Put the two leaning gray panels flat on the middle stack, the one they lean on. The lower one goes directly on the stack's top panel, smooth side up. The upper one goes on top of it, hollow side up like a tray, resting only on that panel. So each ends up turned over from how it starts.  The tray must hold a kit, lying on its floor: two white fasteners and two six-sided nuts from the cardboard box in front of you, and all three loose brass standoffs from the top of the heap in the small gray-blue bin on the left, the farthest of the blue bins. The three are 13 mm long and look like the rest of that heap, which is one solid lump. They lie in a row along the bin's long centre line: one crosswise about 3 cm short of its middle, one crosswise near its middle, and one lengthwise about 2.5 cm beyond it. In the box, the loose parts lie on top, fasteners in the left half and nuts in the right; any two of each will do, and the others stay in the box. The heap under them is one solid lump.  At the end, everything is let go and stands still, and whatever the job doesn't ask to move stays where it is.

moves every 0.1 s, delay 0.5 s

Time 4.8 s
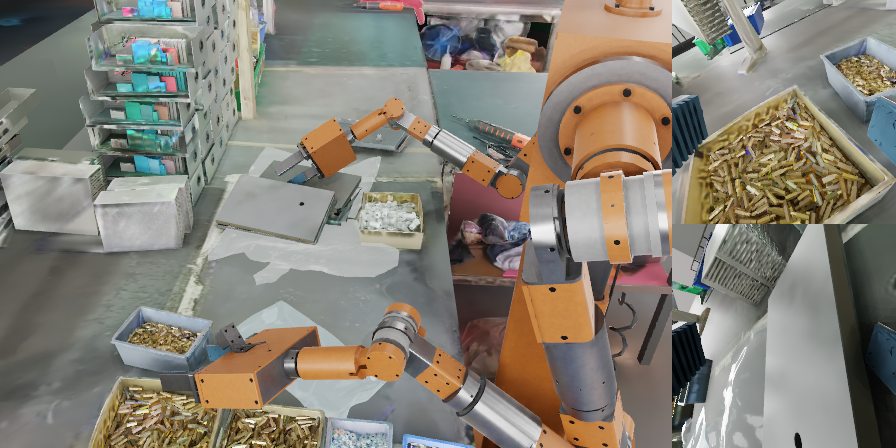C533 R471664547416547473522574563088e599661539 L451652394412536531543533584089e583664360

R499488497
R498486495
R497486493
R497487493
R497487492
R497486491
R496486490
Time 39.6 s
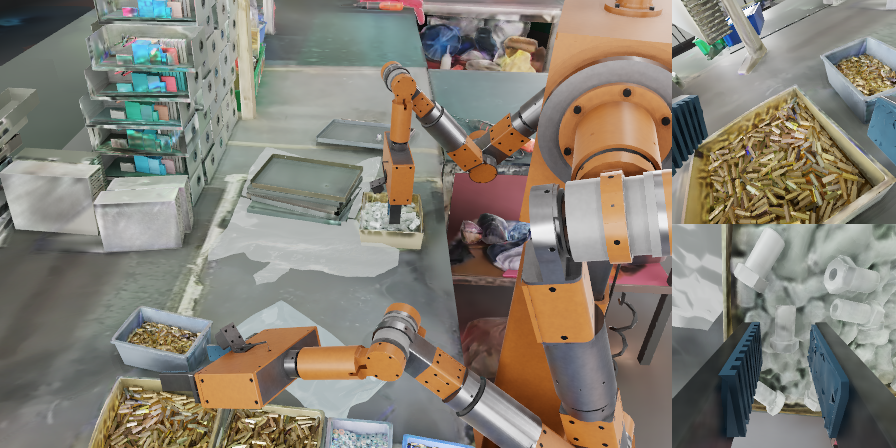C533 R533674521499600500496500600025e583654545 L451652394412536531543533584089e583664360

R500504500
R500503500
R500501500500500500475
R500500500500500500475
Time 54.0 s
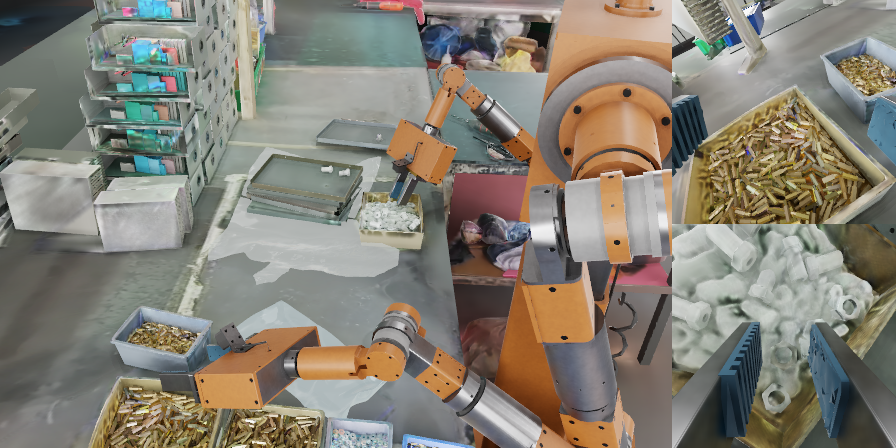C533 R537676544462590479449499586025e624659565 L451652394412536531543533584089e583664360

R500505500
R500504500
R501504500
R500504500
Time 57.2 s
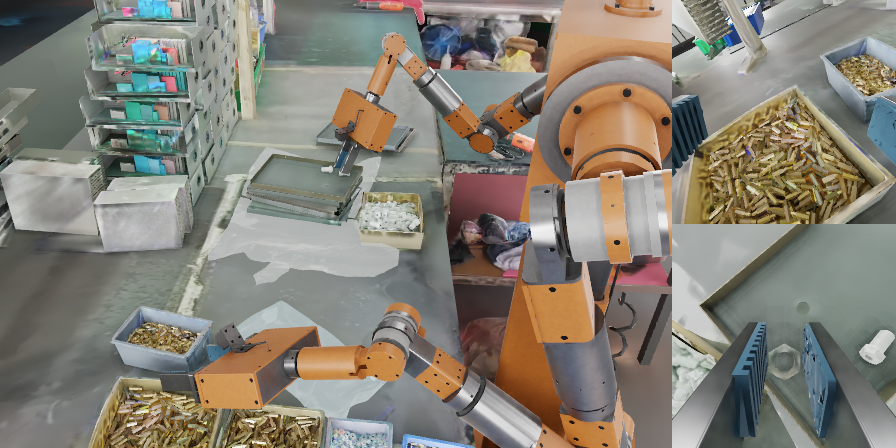C533 R503662553462590478450500586018e589648570 L451652394412536531543533584089e583664360

R500502499500500500510
R500500500500500500506
hold
hold
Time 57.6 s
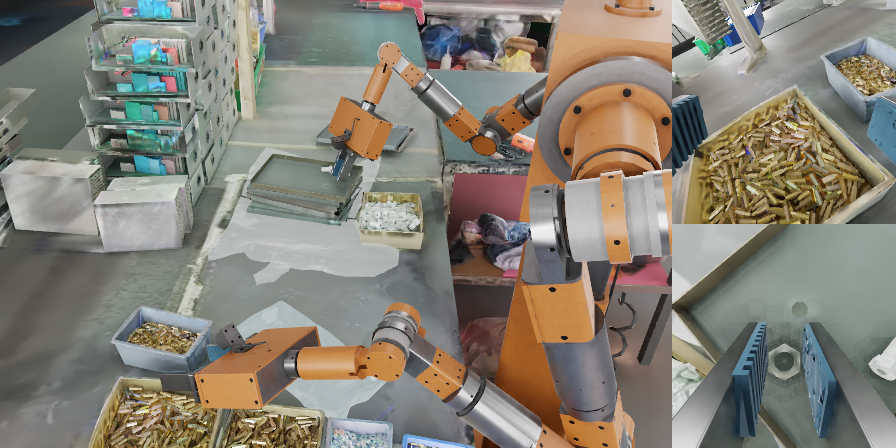C533 R502666553462590478449500586018e590649569 L451652394412536531543533584089e583664360

hold
hold
hold
hold
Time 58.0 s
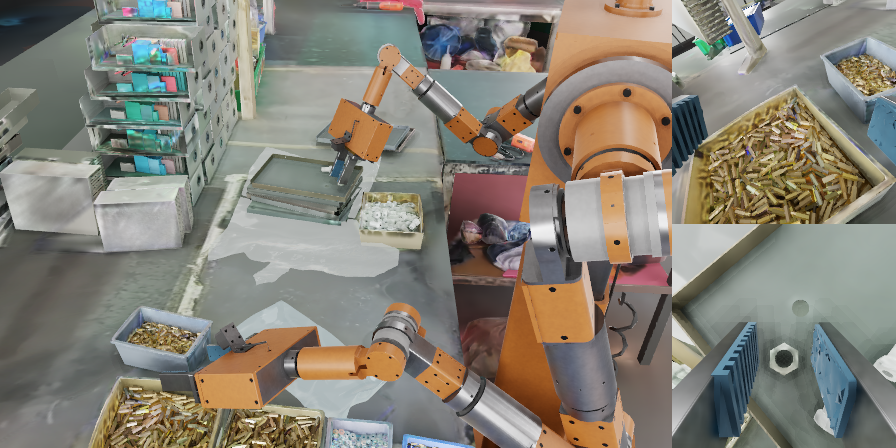C533 R502667553462590478450500586028e590649569 L451652394412536531543533584089e583664360

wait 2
R503489499
R506478498500498500500
R519483494500487500500
R530491491500478500500
R539498491501473500500
R542501490501469500500
R541506491501471499500
R538510492500474499500
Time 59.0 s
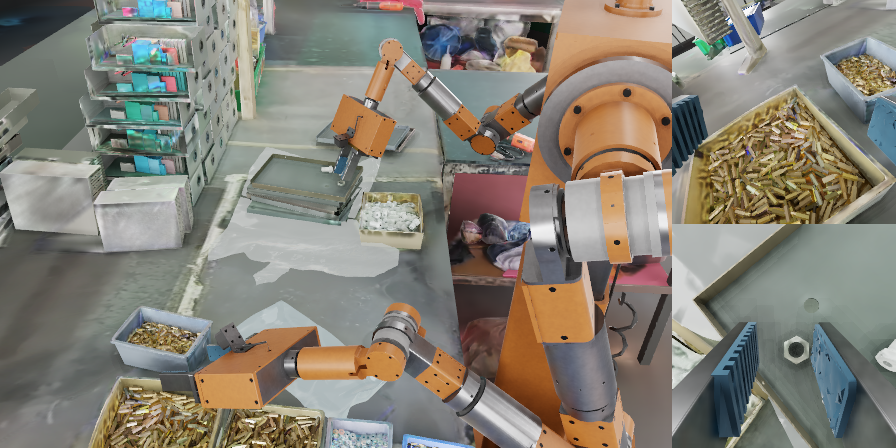C533 R508661550466590473438500578028e591648572 L451652394412536531543533584089e583664360

R525521494500484500504
R514531497500494500500
R509526498
R505518499
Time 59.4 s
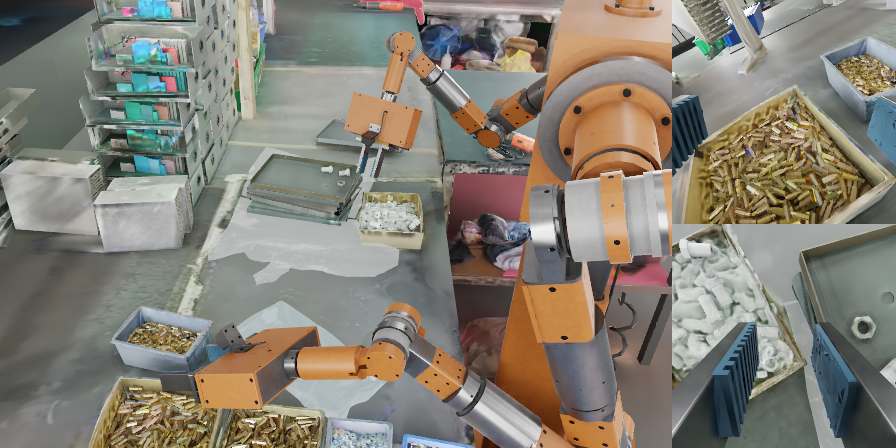C533 R525662546480591462411499545028e598648577 L451652394412536531543533584089e583664360

R502509499
R501503500
hold
hold
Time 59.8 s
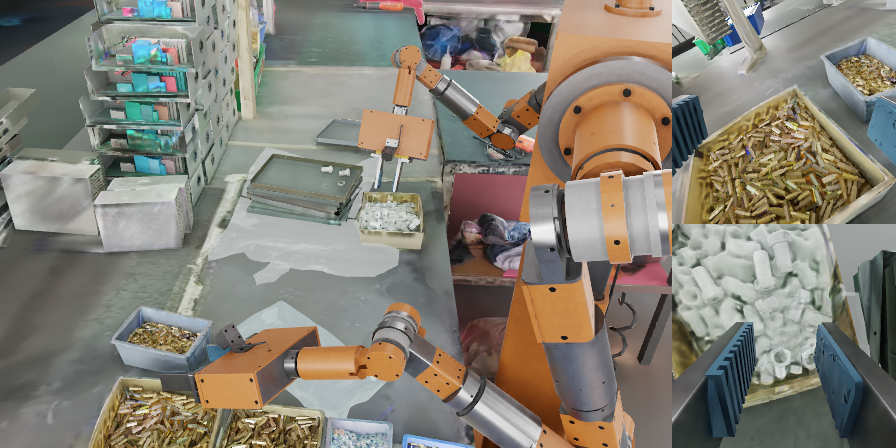C533 R531672544484590460406499535031e604650578 L451652394412536531543533584089e583664360

R500502500500501500492
R499503501500502500492
R499504501500502500500
R500502500
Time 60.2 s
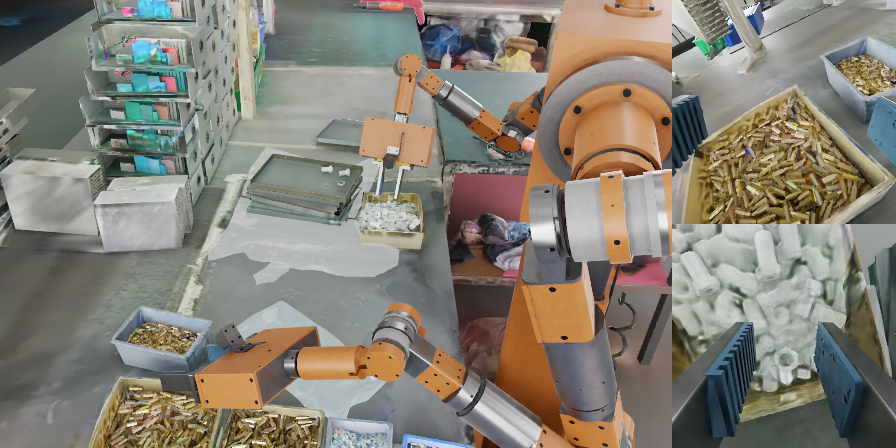C533 R531673544484590460407499536030e606651577 L451652394412536531543533584089e583664360

R500502500
R500504500
R500504500
R500504500
R500504500
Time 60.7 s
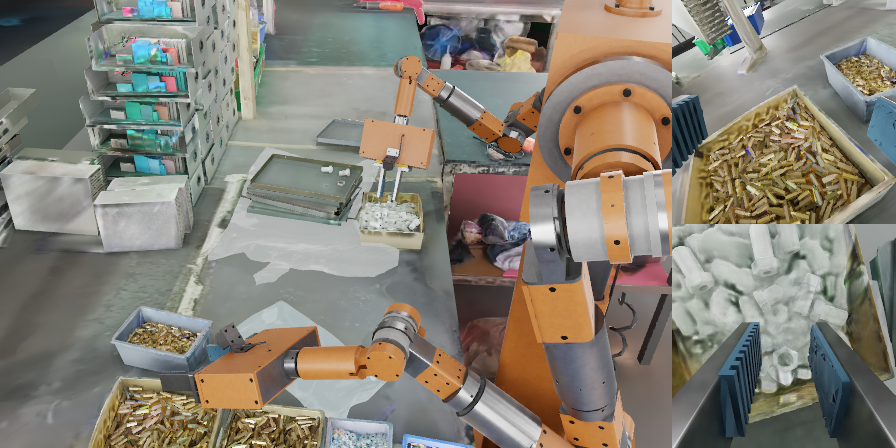C533 R531674544484591461407499537025e607651577 L451652394412536531543533584089e583664360

R500504500
R500504500
R500504500
R501504500
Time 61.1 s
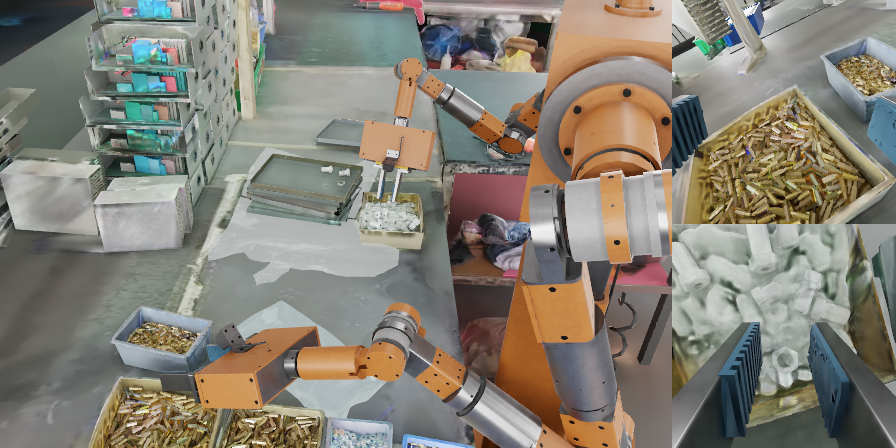C533 R531676545483590461407499538025e608651576 L451652394412536531543533584089e583664360

R501504500
R500504500
R500504500
R500504500
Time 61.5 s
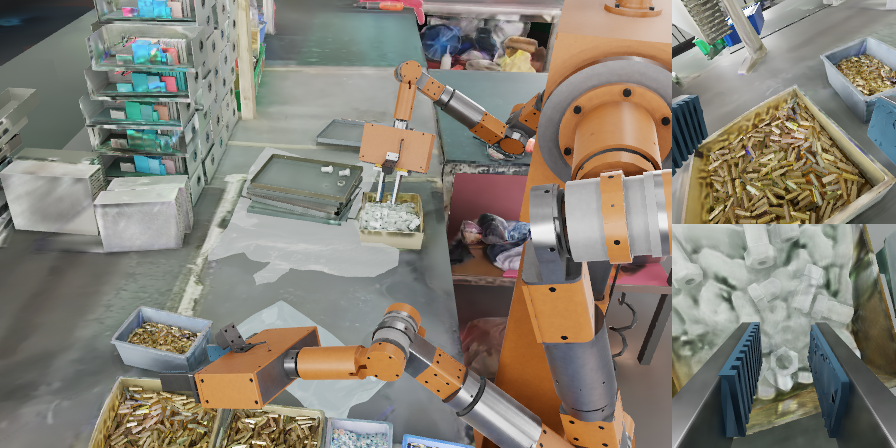C533 R531677545483590461407499538025e609652576 L451652394412536531543533584089e583664360

R500503500
R500503500
R500504500
R500503500
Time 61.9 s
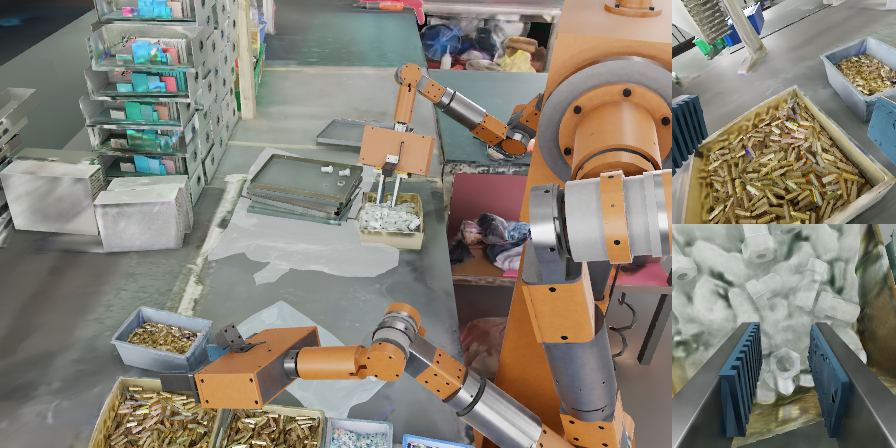C533 R531679545483590461407499538025e609652576 L451652394412536531543533584089e583664360

R500500500
hold
hold
R500499500
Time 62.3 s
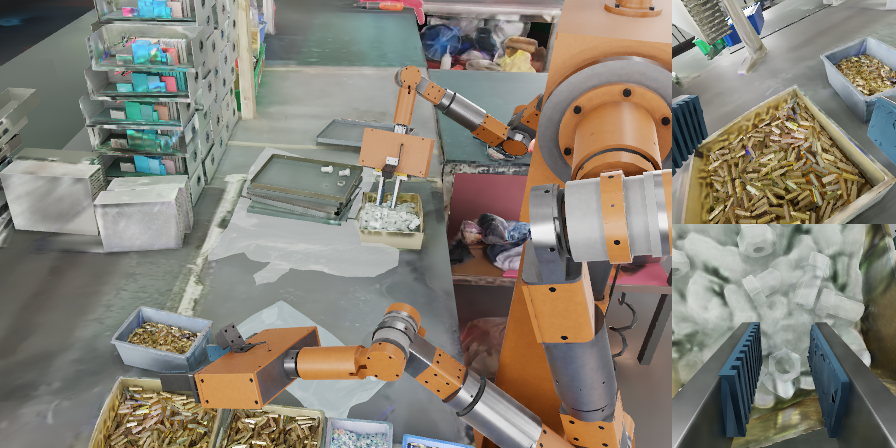C533 R531680545483590461407499538025e610652576 L451652394412536531543533584089e583664360

R501498500
hold
R500500501500500500475
R500501500500500500475
R500500500500500500484
R500500500500500500484
R500500500500500500484
hold
R499489501
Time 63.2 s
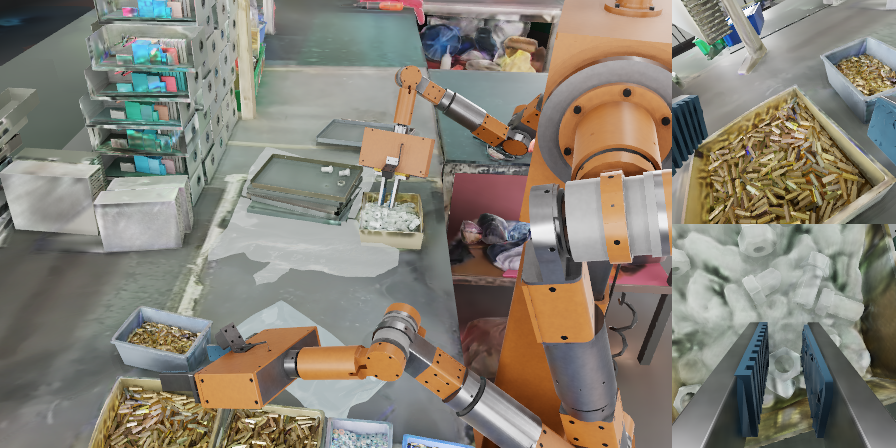C533 R531680545483590461407499537017e610652576 L451652394412536531543533584089e583664360

R498479501
R495464502
R493454502
R473462510500505501490
R455475518500509501490
R446487522500510501490
R443494523500510500490
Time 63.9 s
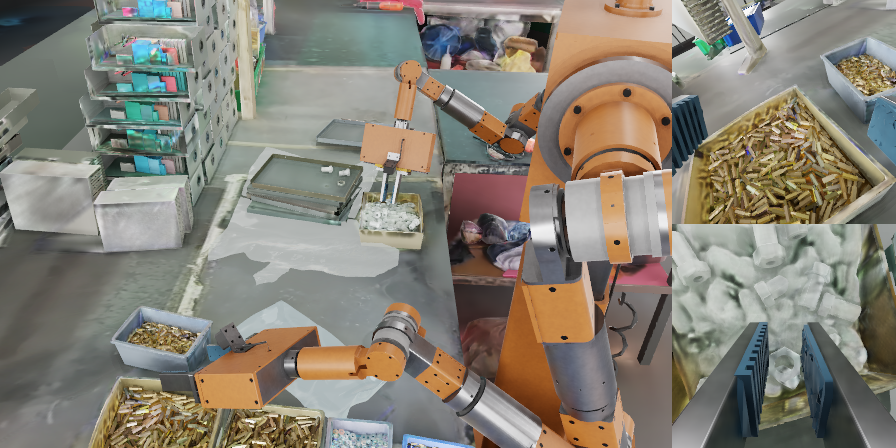C533 R532673545485591461407501537017e605650577 L451652394412536531543533584089e583664360

R444498522500510500490
R444497522500510501490
R451498520500509500490
R456498517500508500490
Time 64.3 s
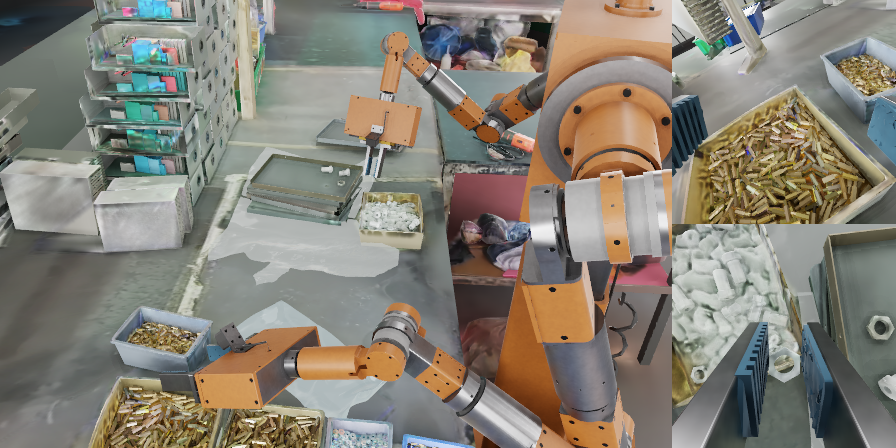C533 R515661552480590463412500547017e591643579 L451652394412536531543533584089e583664360

R468505512500506500490
R478511508500504500490
R490514504
R498514501
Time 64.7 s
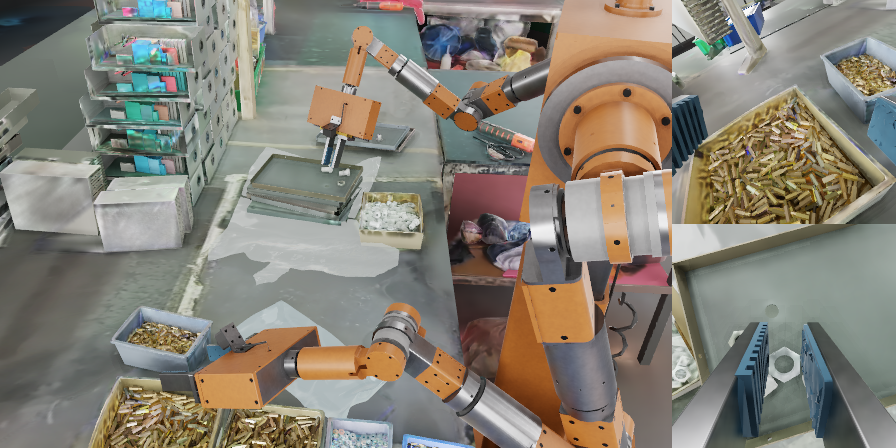C533 R490661562474590466421500561017e577635579 L451652394412536531543533584089e583664360

R500511500
R500509499
R500504499500500500514
R501501500500500500510
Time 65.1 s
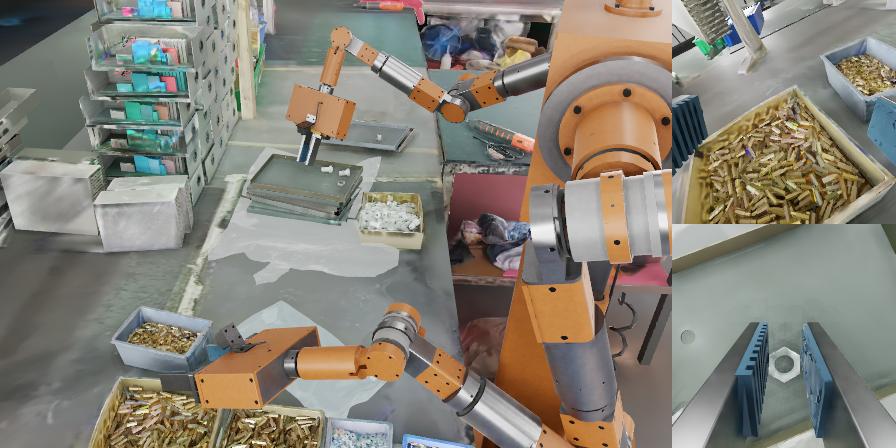C533 R482664565472590468424499565017e572632578 L451652394412536531543533584089e583664360

R500500500500500500507
hold
hold
hold
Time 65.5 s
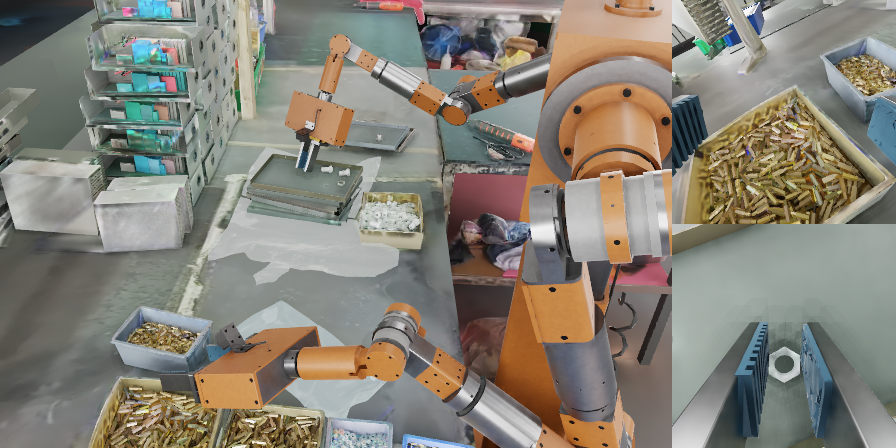C533 R482667565472590468424499565024e572633577 L451652394412536531543533584089e583664360

hold
hold
hold
hold
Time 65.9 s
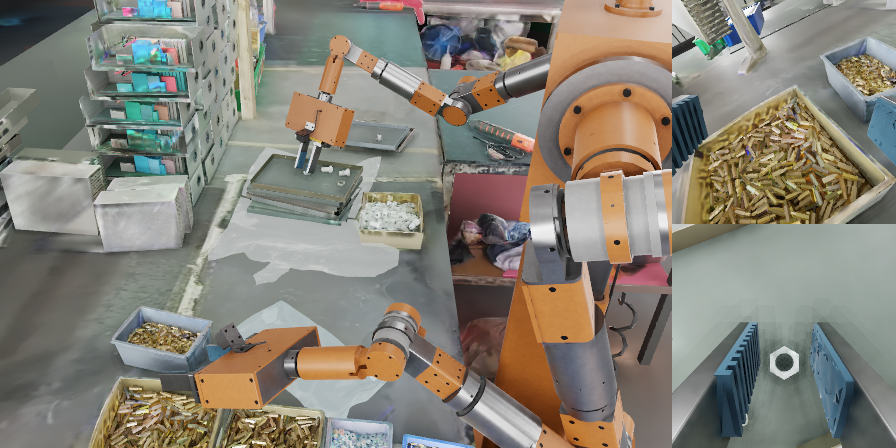C533 R482667565472591468424500565027e572633578 L451652393411536529541534585089e587662368

R501491501 L505499509500496500500
R502482501 L511498519500493500500
R508474506500504500500 L517497531501490499500
R513469512500508500500 L519497535501487499500
R508481509500505501500e503498505 L512499523502492499500e523480542
R502495503e500500500 L505502508e503502493
R516493513500510500500 L501501516500495495500
R515493512500510500500e513506505 L500501517500495495500e494493525
R506499506500503500500e505502503 L500498510e492505496
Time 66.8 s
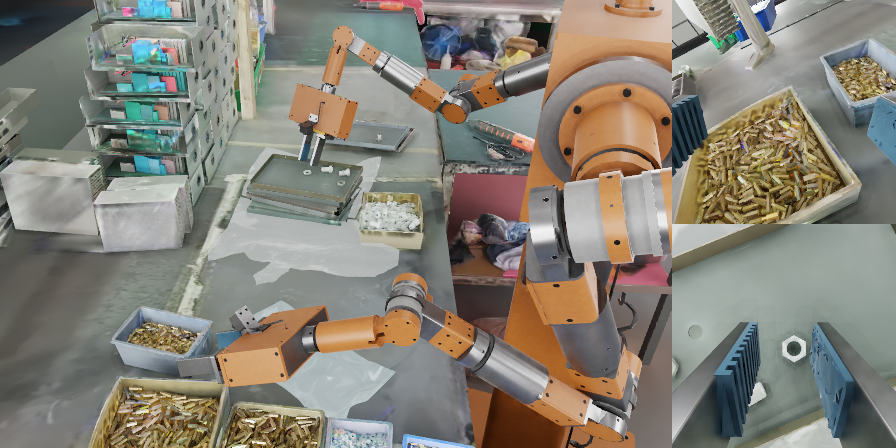C533 R486658567471591470428500570027e573632579 L457650405408536516529533590089e594657386

Re500500500 Le493510482
R516494512500510500500 L500500517501495494500
R515494513500510500506e513505505 L500501516501495494500e490495521
R506499506500503500506e505502503 L499497510e490506494
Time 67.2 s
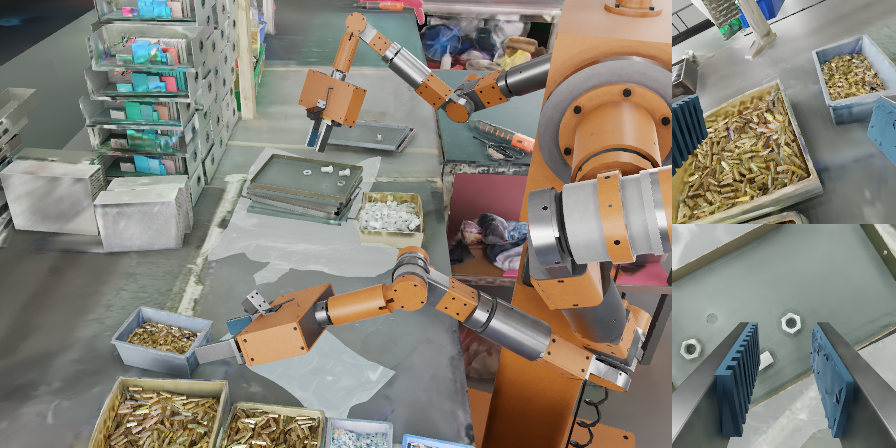C533 R490654571467590473435499576027e576633581 L458651411409540512526531592089e597653397

R516494512500510500500 L488504510500498490500
R516494513500510500500e513505505 L488504511500498489500e460504514
R522493519500514500500 L481499518502497487500e444499521
R531488525500520500500 L472508519502498478500
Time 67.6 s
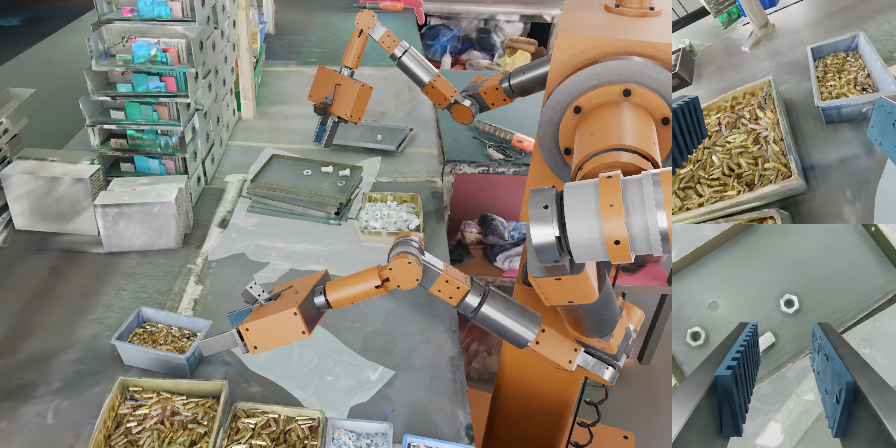C533 R494653574465590475442500582031e580635582 L458652414411546508523529593089e590653400

R537487531501523500500 L463503523504498475500
R534488528501522500505 L463503520504498476500e405476520
R532489525500520500505 L463503520504498477500e408476503
R526491521500516500500 L467502510502498481500
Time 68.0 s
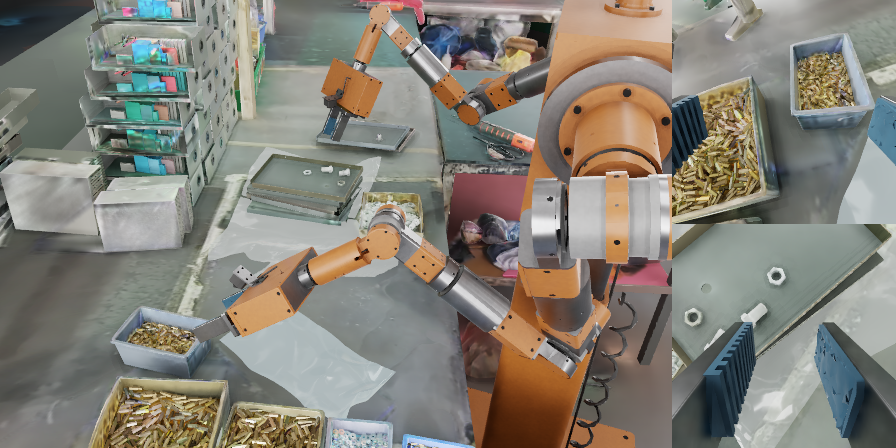C533 R502650580461590482458500591032e586637585 L452656419424564505525523594089e570651408

R521492518500513500500 L473500512502499484500
R515494512500509500500 L482501508501499488500e457482493
R510496508500506500500 L487500505501499492500e468490488
R505498504500503500500 L492500500500499497500
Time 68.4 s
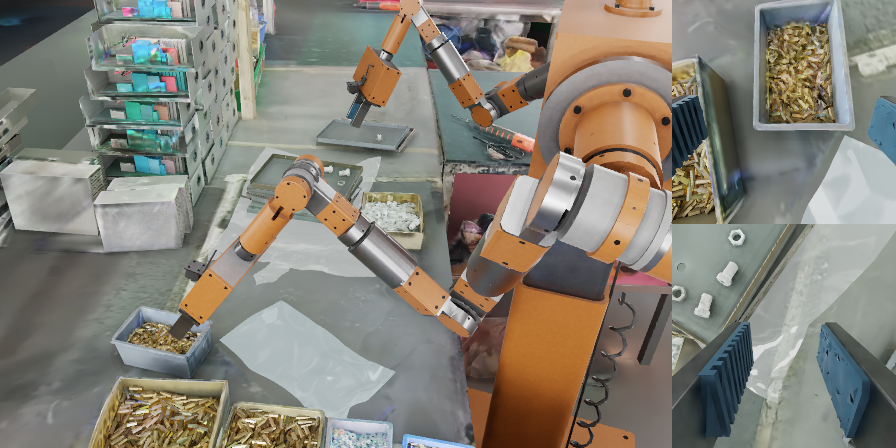C533 R516645591457590495488500599037e594639588 L439660428452587508529508595089e539643416

R502500502 L497499500
hold
hold
hold
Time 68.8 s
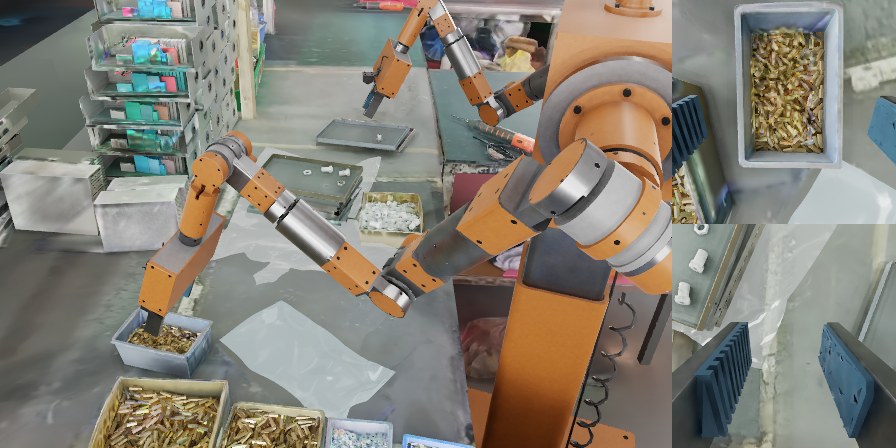C533 R521643595457590500500500600037e598639589 L432661431466594509528501596089e522636416

hold
L502504499499501495484
L504508499497501491484
L503509500497500489473
L504510499496500488478e479489493
L504510498496501488468e478489491
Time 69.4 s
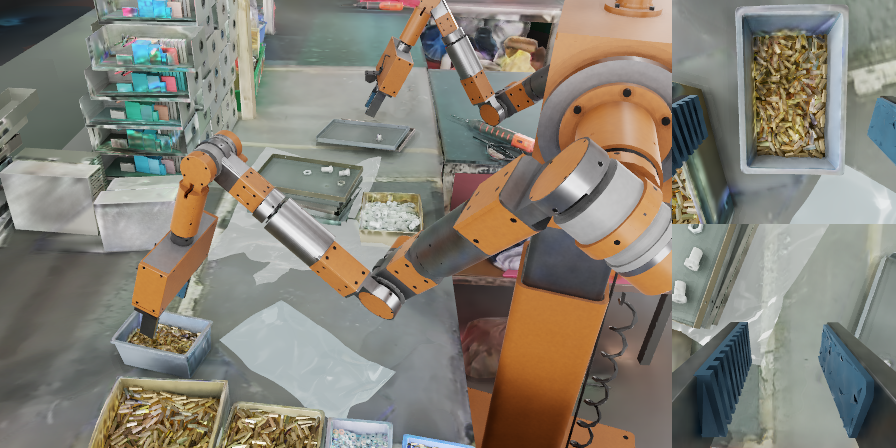C533 R522643596457590500501500600037e598639589 L432661431468594509528501596085e518634414

L503511496496501488477
L503514498497500489473
L502517499497500491482
L501515499498500495491
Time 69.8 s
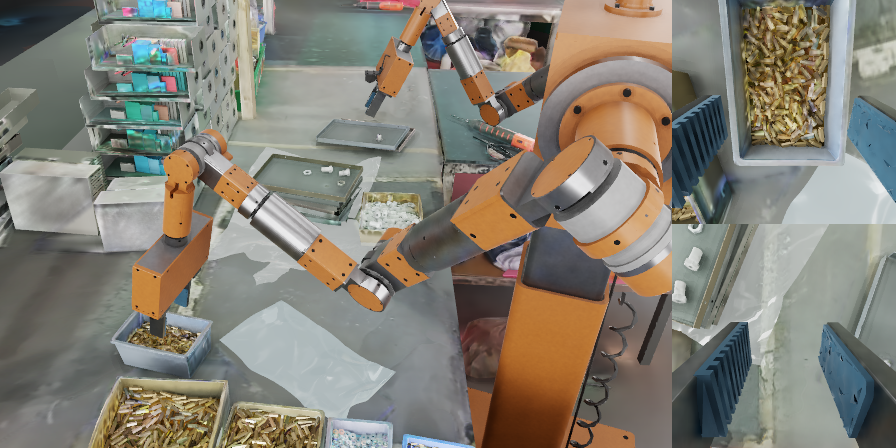C533 R522643596457590500501500600037e598639589 L434666431484599504529500596053e513630414

L500512499
L500507500
L501502500
hold
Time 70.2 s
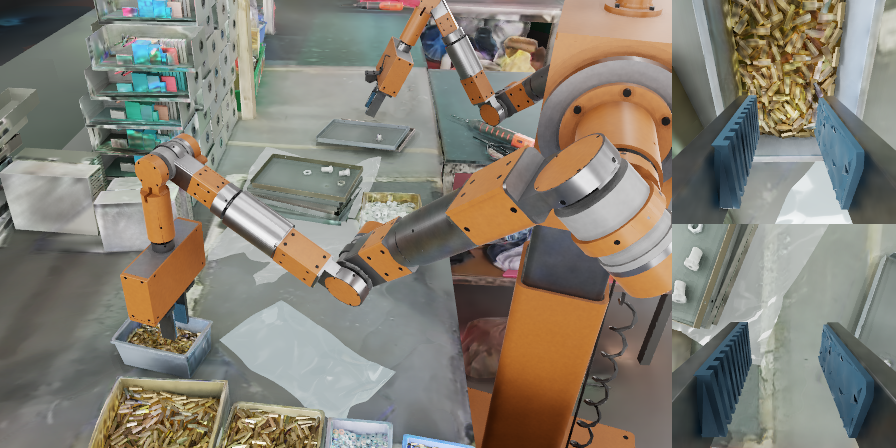C533 R522643596457590500501500600037e598639589 L436672431499600500530501595024e507627412

hold
L499502500
L498503499
L499504498
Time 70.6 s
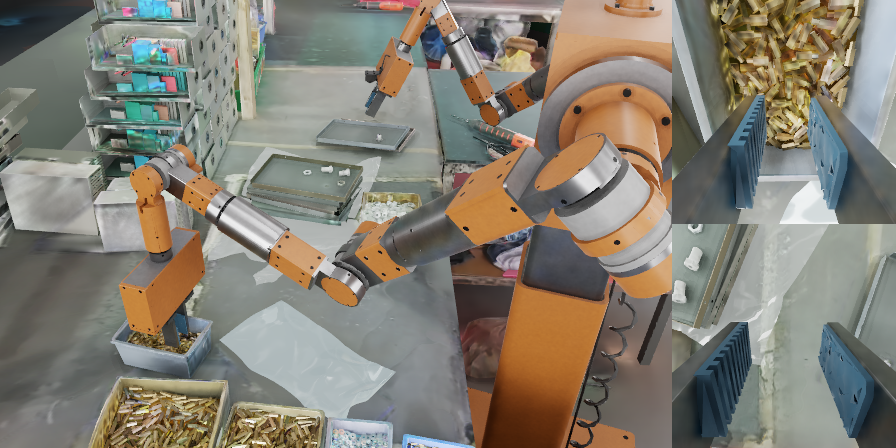C533 R522643596457590500501500600037e598639589 L435674431499600500530501595022e506627411

L500502499
L500503500
L500504500
L500504500
L500504500
L500503499
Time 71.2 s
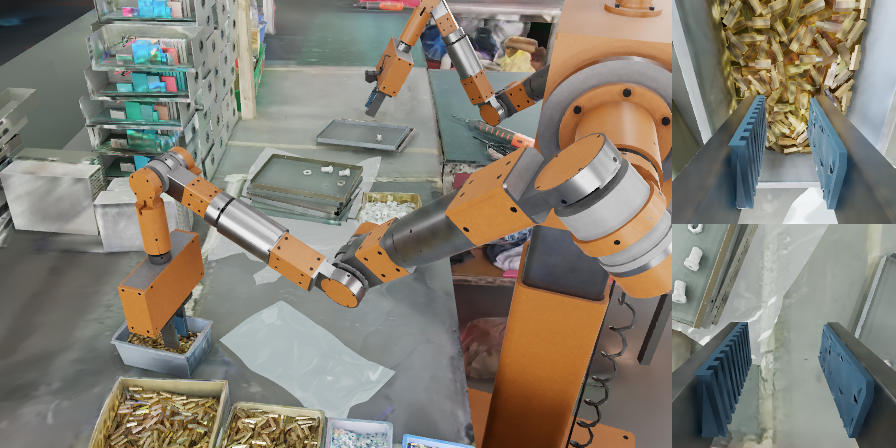C533 R522643596457590500501500600037e598639589 L435675430499600500530501595022e506627411

L500503499
L500504500
L500504500
L500504500e499504495
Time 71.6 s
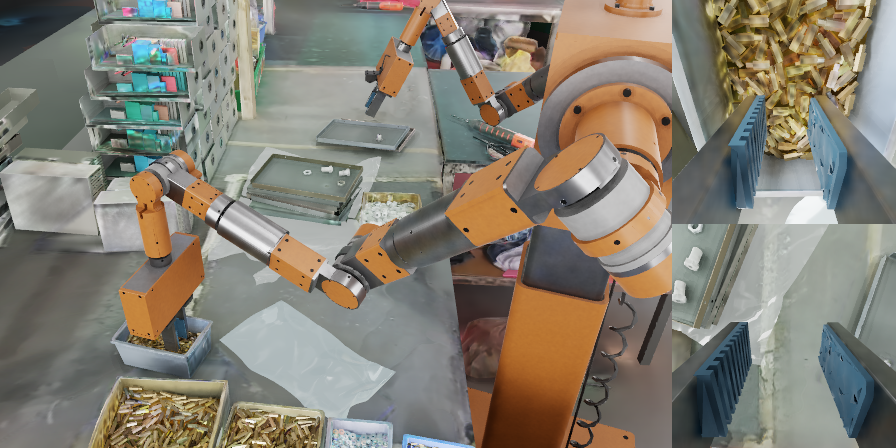C533 R522643596457590500501500600037e598639589 L435677430499600500530501595022e506628410

L500504500e499504494
L500504499
L500504499
L500500500
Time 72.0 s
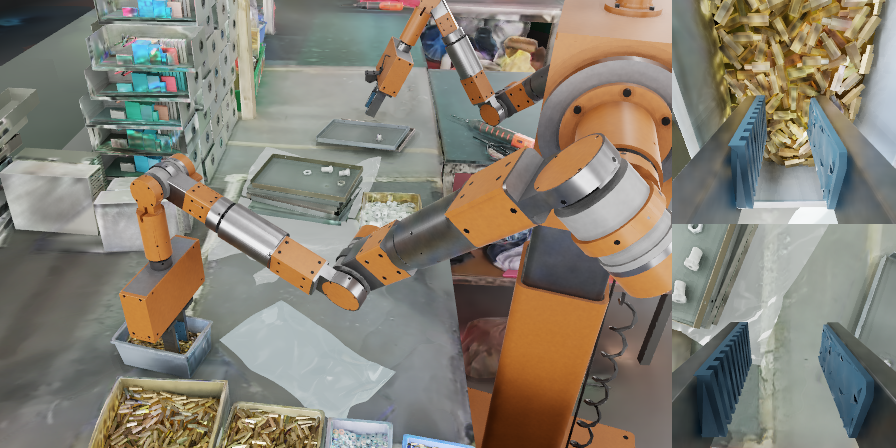C533 R522643596457590500501500600037e598639589 L435678430499600500530501595022e506628410

L500500500
L501501499
L501499499
hold
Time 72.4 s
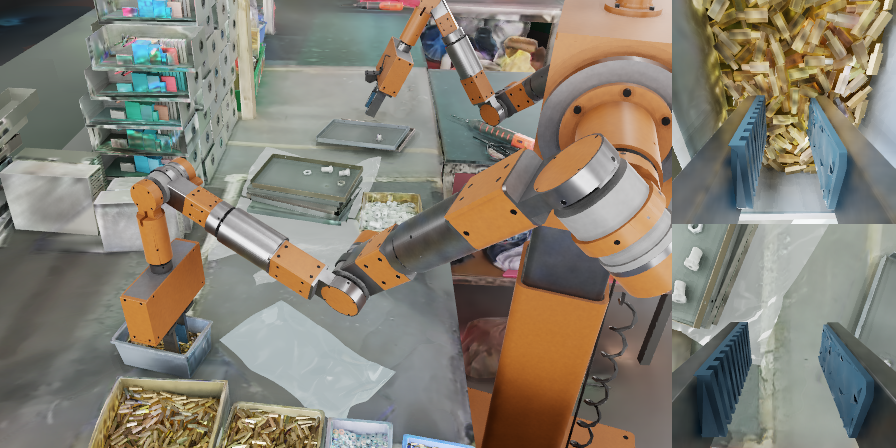C533 R522643596457590500501500600037e598639589 L435679430499600500530501595022e506629409

L500500500500500500486
L500500500500500500486
L500500500500500500493
hold
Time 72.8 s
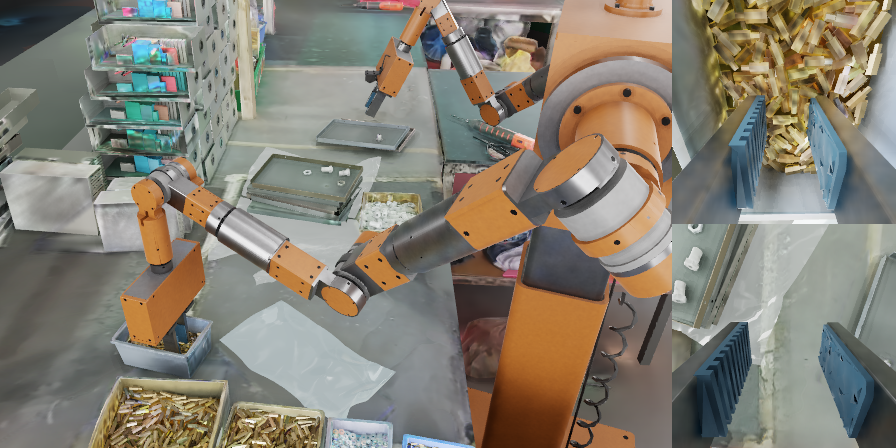C533 R522643596457590500501500600037e598639589 L435679430499600500530500595022e506629409

hold
hold
L501488501500500500504
L502477501
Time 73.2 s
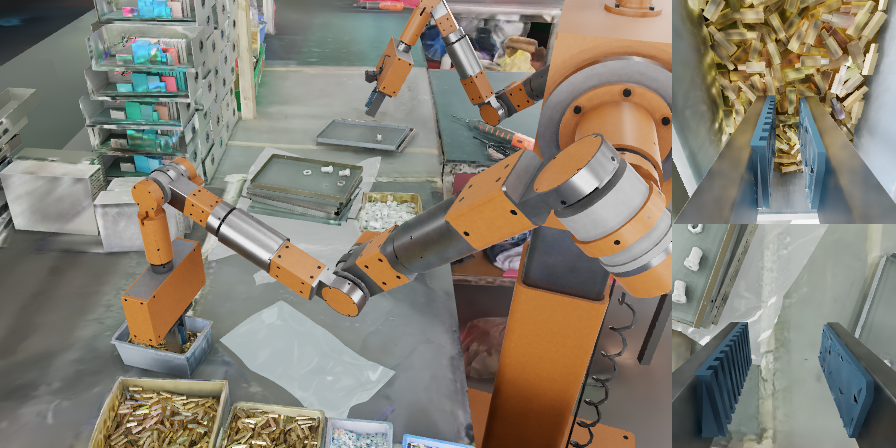C533 R522643596457590500501500600037e598639589 L435679430499600500530500595012e506629409

L504465508501502501500
L506456513502503502500
L515466532506509504500
L523480549509515507500
L529489556509517507500
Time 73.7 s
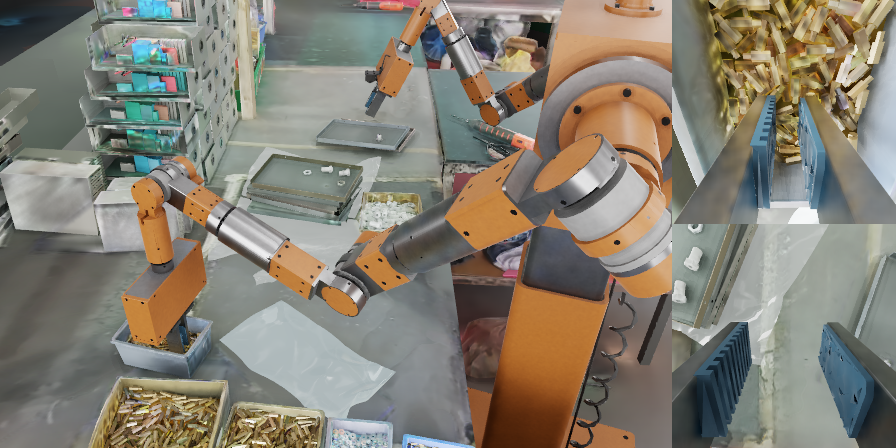C533 R522643596457590500501500600037e598639589 L436674429500600500529500596011e507628411

L530492557510517507500e525514509
L530493557510518507500e522515503
L529495554509518508500
L529494555510517508500
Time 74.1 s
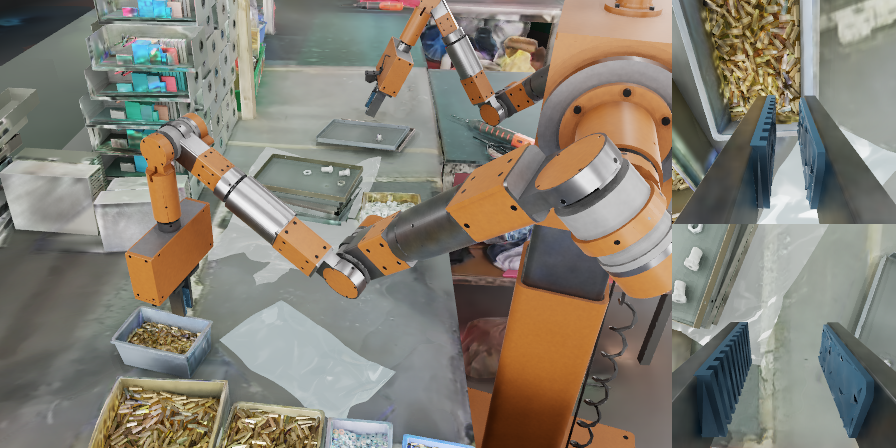C533 R522643596457590500501500600037e598639589 L441662441494600507541496591011e510626415

L531494557510517507500
L531494556510518507500e508510495
L530493555510518507500e501511490
L528495551508517508500
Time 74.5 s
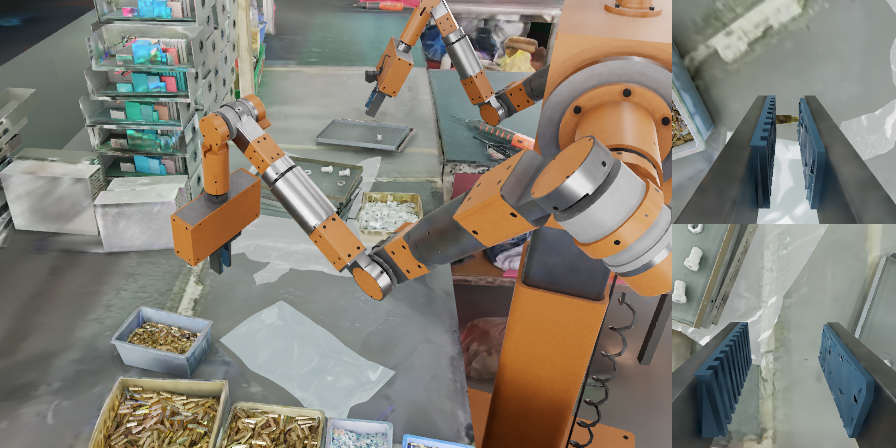C533 R522643596457590500501500600037e598639589 L453658465487596524564490576011e520631419

L530496554509517507500
L532499555509516506500e501504496
L532501553508515506500e495504494
L532507550507513507500
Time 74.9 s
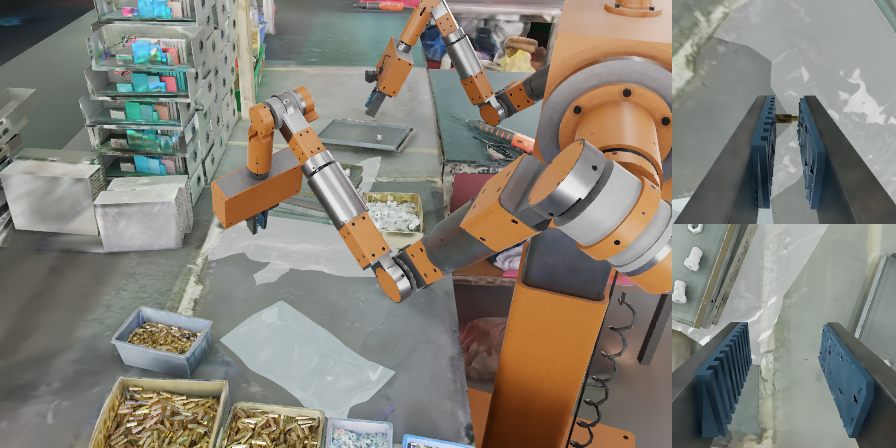C533 R522643596457590500501500600037e598639589 L466654490485589543583488555011e526634421

L534510550507512506500
L535513548506511504500e499499501
L533514545505510504500e493496501
L526513535503508504500
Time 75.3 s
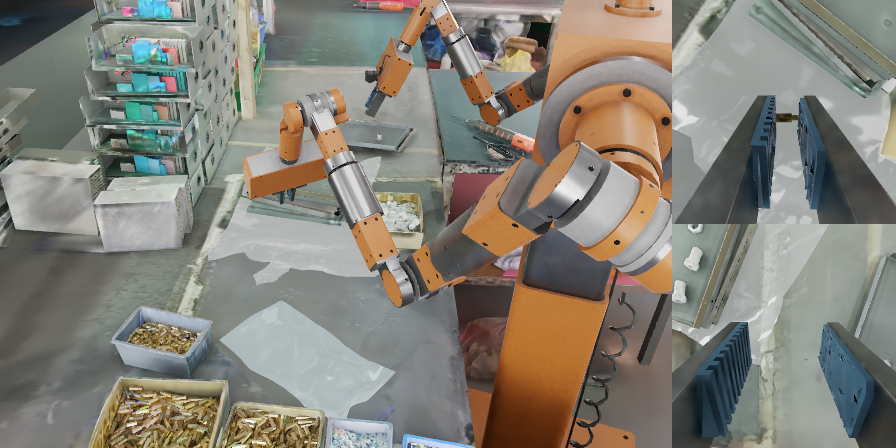C533 R522643596457590500501500600037e598639589 L479653514488581558595492531011e528636421

L523511530503507503500
L517510523503505502500e494495502
L512511515501503501500e489496498
L503512507
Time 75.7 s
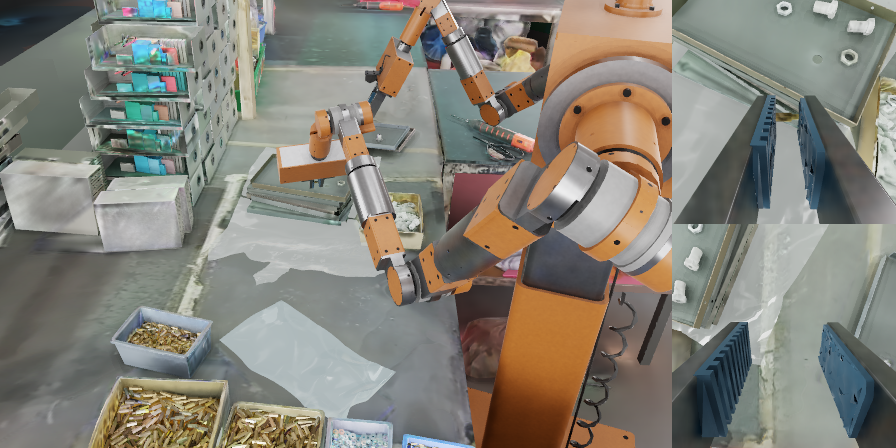C533 R522643596457590500501500600037e598639589 L493658535492574567599497515011e529636422

L502512504
L501507501500500500514
L500502500500500500510e495500497
Le495500497
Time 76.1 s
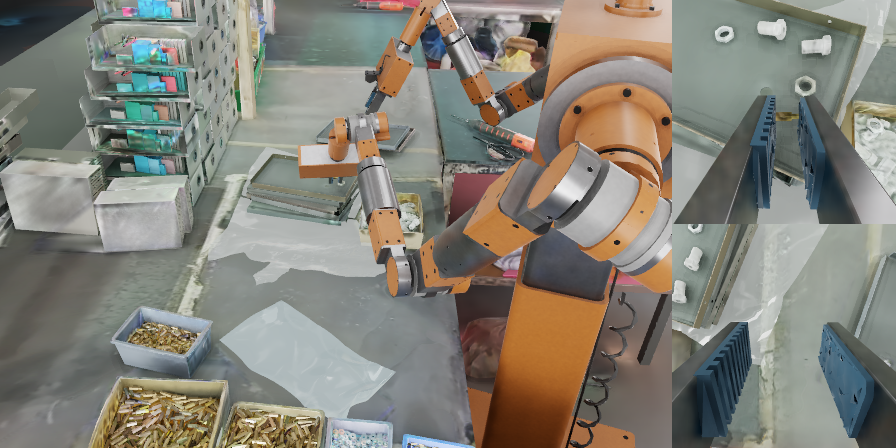C533 R522643596457590500501500600037e598639589 L500663545495572570600500507011e528634423

hold
hold
hold
hold
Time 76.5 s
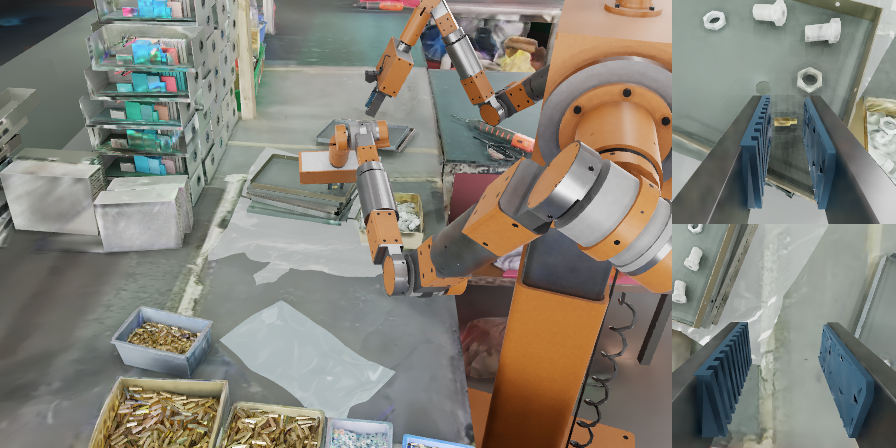C533 R522643596457590500501500600037e598639589 L501666546495572570600500507022e527634422

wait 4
L499490496
L497480492
L485479478499496498500
L475483465497492496500
L467486457495489496500e478502481
L464487453494488496500e476501480
